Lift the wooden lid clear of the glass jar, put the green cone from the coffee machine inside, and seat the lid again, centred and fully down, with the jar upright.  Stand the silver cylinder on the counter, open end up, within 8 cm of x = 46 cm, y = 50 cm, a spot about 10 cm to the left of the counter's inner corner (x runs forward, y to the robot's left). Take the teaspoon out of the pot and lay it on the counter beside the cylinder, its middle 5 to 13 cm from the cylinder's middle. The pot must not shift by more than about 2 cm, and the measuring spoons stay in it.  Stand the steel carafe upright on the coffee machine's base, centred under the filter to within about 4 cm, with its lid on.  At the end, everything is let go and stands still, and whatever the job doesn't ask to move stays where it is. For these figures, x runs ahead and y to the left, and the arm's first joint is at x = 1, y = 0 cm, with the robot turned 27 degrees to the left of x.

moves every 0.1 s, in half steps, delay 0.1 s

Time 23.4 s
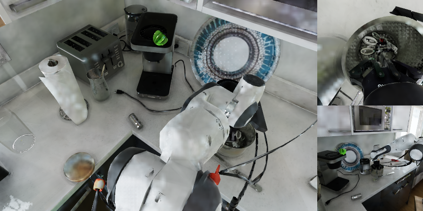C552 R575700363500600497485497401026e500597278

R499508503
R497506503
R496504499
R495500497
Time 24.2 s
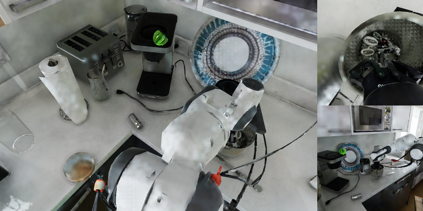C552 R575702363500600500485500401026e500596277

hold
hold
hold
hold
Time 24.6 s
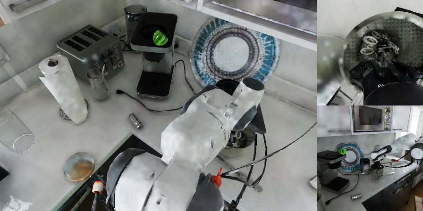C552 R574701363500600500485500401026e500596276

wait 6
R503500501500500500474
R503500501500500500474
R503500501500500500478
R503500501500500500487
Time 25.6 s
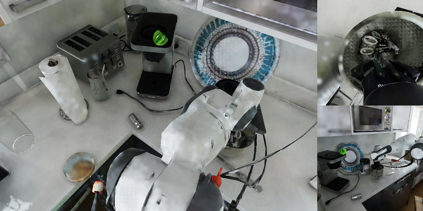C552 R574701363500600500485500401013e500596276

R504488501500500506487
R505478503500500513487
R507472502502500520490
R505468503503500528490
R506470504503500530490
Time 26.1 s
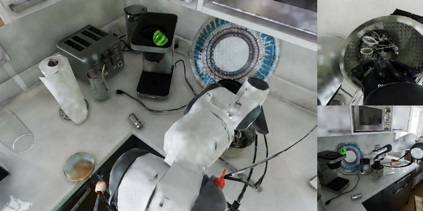C552 R574699362493600501486500401013e503596275

R507474508503500530490
R504478511504500532490
R502480514502498533490
R496480514503498537490
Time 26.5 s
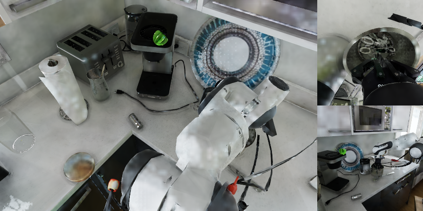C552 R575694361478598503485500401013e508598275

R488478516504498539490
R485478518504498539490
R483476518505498541490
R477474520505498541490
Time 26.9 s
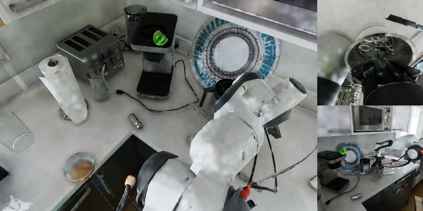C552 R573691361461592506485500401013e515603276

R473474519505498542490
R468474519505498542490
R464474518505498542490
R457460518503498537490
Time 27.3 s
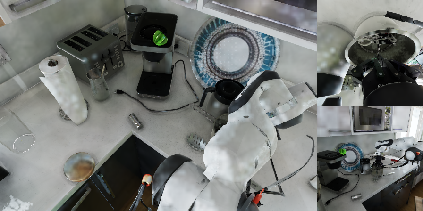C552 R568687362443582509485500401013e521608276

R451448518502498533490
R447434519500498521490
R445424518498500513490
R456440514496502508490
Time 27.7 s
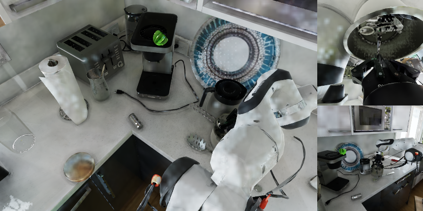C552 R563681364434574510487502401013e524611275

R466456507496502506490
R477472501494504506490
R480486498494504506490
R482490497494504506490
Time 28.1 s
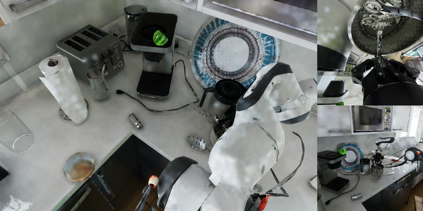C552 R561677365434574510487503401013e523609275

R482490497494502506490
R485492499495502504490
R489494499
R496496501
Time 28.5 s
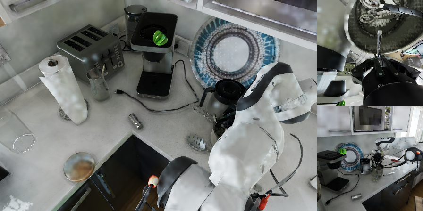C552 R559676365432573510486500401013e523609275

hold
hold
hold
hold
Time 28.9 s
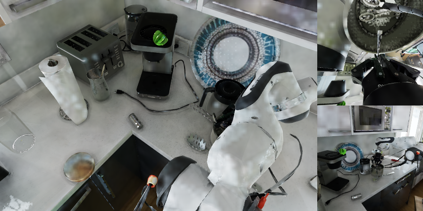C552 R559675365432573509486499401013e523609275

hold
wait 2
R480476502498500488490
R459450503497500478490
R435444508494500468490
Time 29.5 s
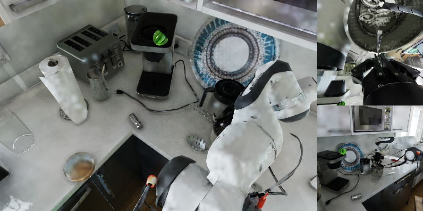C552 R557673366433574509486500401013e519606275

R418452507492502463490
R413466505492504463490
R410494502493506466490
R413514499495506470490
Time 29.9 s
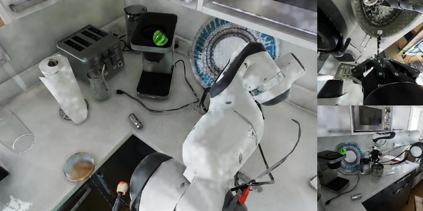C552 R544663371446584507485499401013e508596272

R415530498493506473490
R443530491495504478490
R442530496495504478490
R437528501497506478490
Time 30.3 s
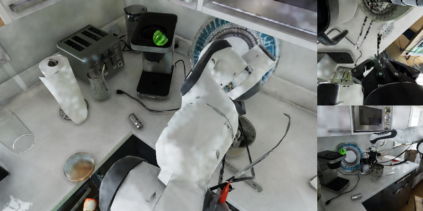C552 R532666373454589506483498402013e499589268

R427526507496506474490
R441520504497504478490
R437520506497502478490
R435520508497504478490
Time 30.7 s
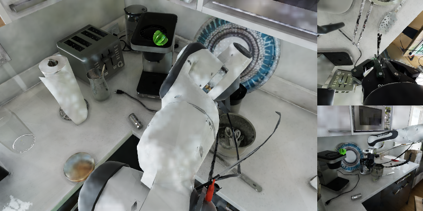C552 R521668375461592505480497402013e493586266

R426524513498504473490
R444520510499502477490
R440518511499502477490
R439518511498504475490
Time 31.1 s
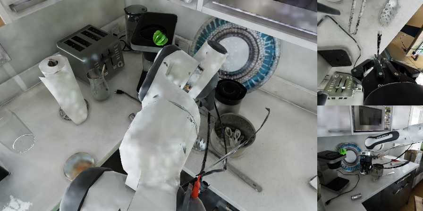C552 R510670377468595504477496403013e489584264

R429520514498504473490
R445516511499502477490
R440516515499502477490
R440518515501502477490
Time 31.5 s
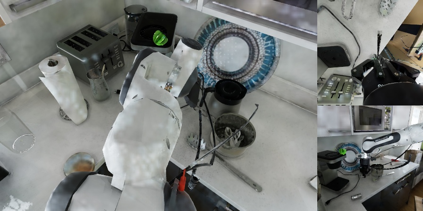C552 R499672380476597502474496403013e485583264

R429520521500502475490
R444516516501500479490
R440518515501500479490
R440522515501502477490
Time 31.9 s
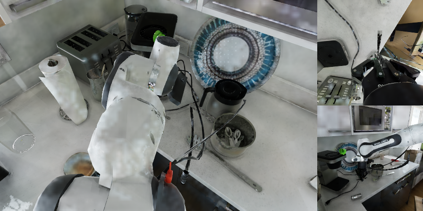C552 R490673381483598501472496404013e482583265

R428526519500502475490
R445524518502500480490
R440528517502500480490
R440534515502500480490
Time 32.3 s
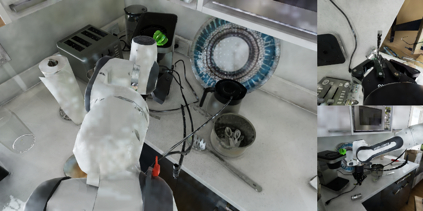C552 R479675382490599499470496405013e478584265

R429540514501500479490
R444534516503498482490
R439536513503498482490
R438538509503498482490
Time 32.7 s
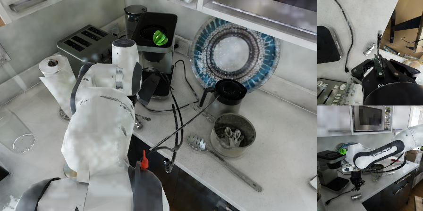C552 R468679382497600497468496405013e474585267

R428542506503498482490
R444536510504496486490
R441540504504496486490
R441542500504496486490
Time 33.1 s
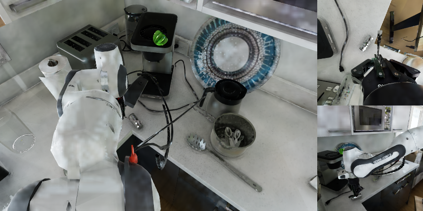C552 R459683380501600496467496406013e471586268

R431548495504496486490
R445538499505496488490
R441540498505494488490
R438542497505494488490
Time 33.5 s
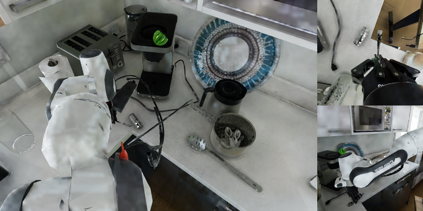C552 R448688378505600494467496406013e468587269

R431546495504494486490
R443540499505496488490
R453544503505496490490
R464544505506496492490
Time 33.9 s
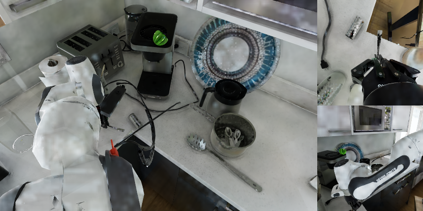C552 R439693375509599493467496406013e465588270

R471544507506494492490
R473540509506494492490
R476534510506494494490
R481532512506494494490
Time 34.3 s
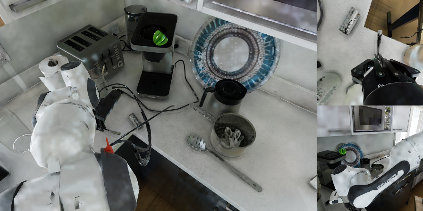C552 R436698374510599492467496406013e463590272

R487530513506494494490
R492530513507494496490
R492530513507494496490
R492530513507494496490
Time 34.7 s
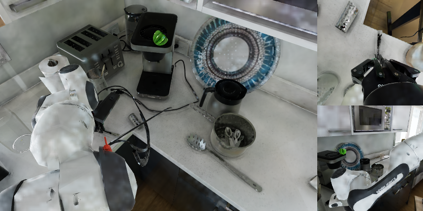C552 R435701374511599492467496406013e462591273

R494526513507494496490
R494520513507494496490
R494516513507494496490
R494512513507494496490
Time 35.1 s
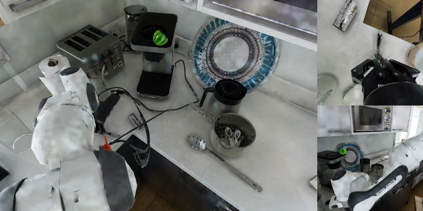C552 R435703374511599492466496406013e462591274

R494512513507494496490
R492510509505494496490
R495508504
R499504503
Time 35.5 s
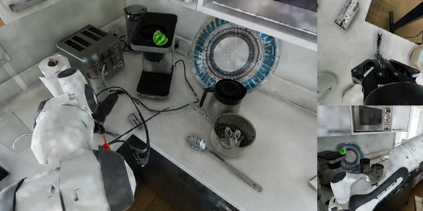C552 R433704375513599495469499405013e461592274

hold
R504498501
R504498501
hold
hold
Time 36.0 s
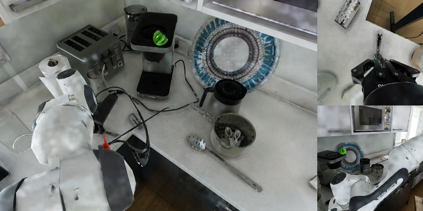C552 R434704375513599495469500405013e461592274

hold
hold
hold
R499498498500500500540
R500498500500500500540
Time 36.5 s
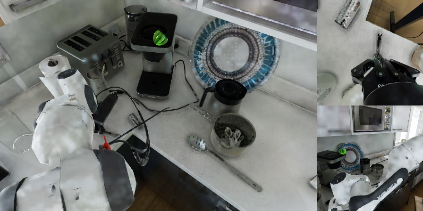C552 R434704375513599495469500405014e462592274

R500466500500502500540
R503436501500502500540
R520412510500512494530
R537398517496522489521
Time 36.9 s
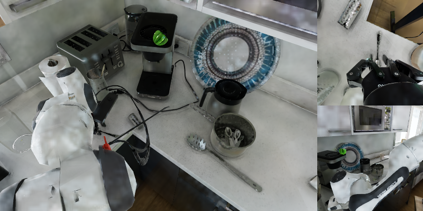C552 R434699376513599497468501405053e462591273

R555420528496534482512
R567450537495540478500
R572476542495544477500
R570492549495546477500
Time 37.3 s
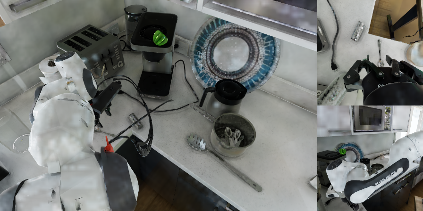C552 R444688380520598494452504412064e463591274

R568498554495546477500
R564498555494546475500
R541498543494532481500
R534498541494530483500
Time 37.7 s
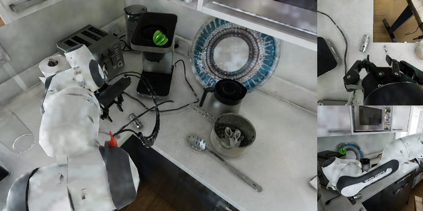C552 R454687386528595487435509425064e462598280

R531496538494528483500
R534494535495528485500
R524494530496520487500
R519496525496518489500
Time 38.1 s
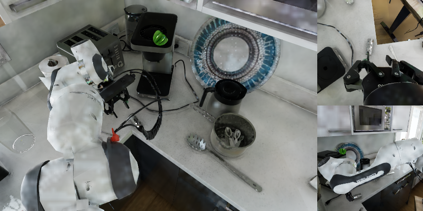C552 R459687389531593483427512432064e461604286

R516496522496516489500
R512496519497514490500
R512496517497512490500
R511496515497512490500
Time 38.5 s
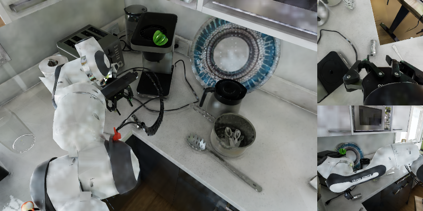C552 R463686392534592480422515439064e461610290

R511496515495512491500
R511496515495512491500
R506498513496510493500
R499500511498506494500
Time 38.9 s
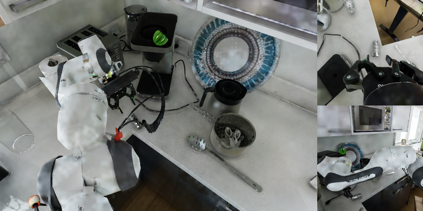C552 R466686394535591477420517443064e461614293

R494500506
R492498501
R491496499
R492496496
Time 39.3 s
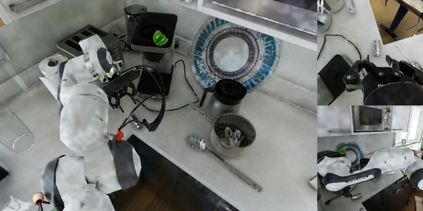C552 R466686395535591477419517444064e461616294

R491498499
R492498501
R492498501
R496498501
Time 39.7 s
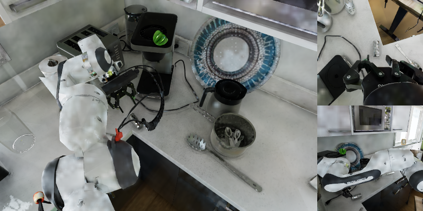C552 R466686395537590476419518444064e460618295

hold
hold
hold
hold
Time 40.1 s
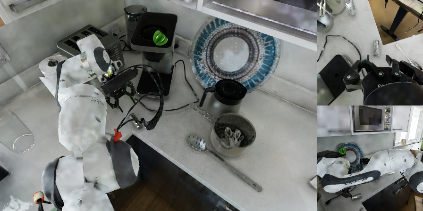C552 R465685395537590476419519444064e460619295

R497502497
R497502497
R507528489
R516548484499498503500
R516550484
R519552481
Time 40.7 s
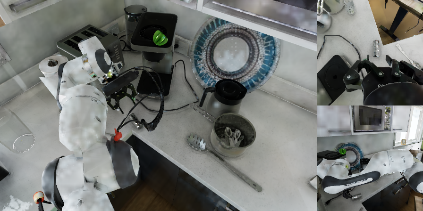C552 R466689394537589475419518444064e460618295

R519542481
R519536479
R517528480
R512524479
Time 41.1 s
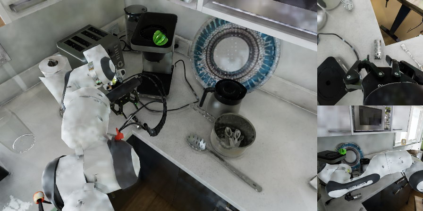C552 R469697393537589475420517443064e460617295

R509516482
R507512483
R508512485
R508512487
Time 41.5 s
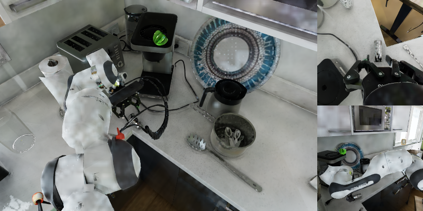C552 R470700392537589474419517443064e461616294

R508514487
R508512487
R506506487
R505502490
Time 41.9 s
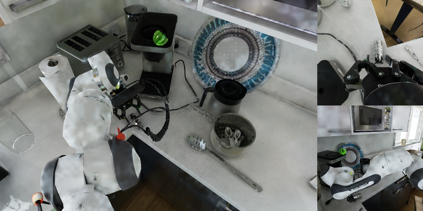C552 R471703391537589474419517443064e461615294

R503498491
R502496493
R502496493
R502496493
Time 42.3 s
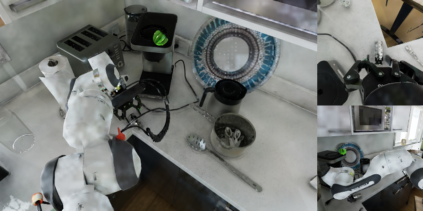C552 R471703391537589475419517443064e461614293

R503498489
R502504487
R502508487
R501510491
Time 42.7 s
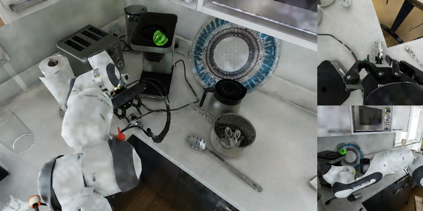C552 R471701390536590476419517444064e462612292

R501508496
R503504501
R503500503
R504498505
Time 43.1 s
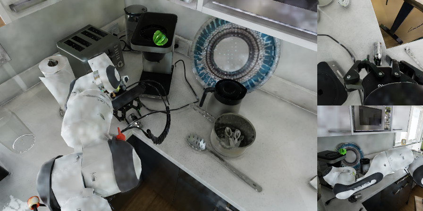C552 R471703389536590476420517443064e462611291

R502498506
R501498504
R499498504
R499498504
R499498504
R499498504
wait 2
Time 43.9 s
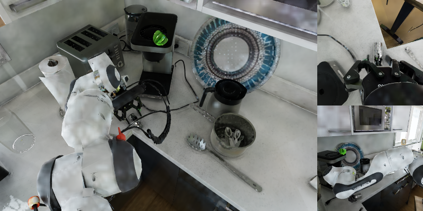C552 R472702390536590476420518443064e462611291

hold
hold
hold
R500504500498500501460
R500502500498500501460
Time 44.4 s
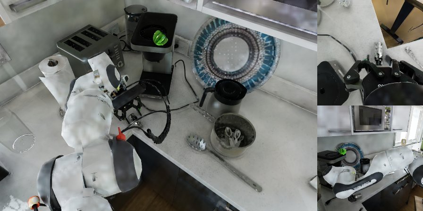C552 R472702390536590476420518443061e462611291

R500502500498500501460
R500502500498500501460
R499502498498500501460
R499500498498500501467
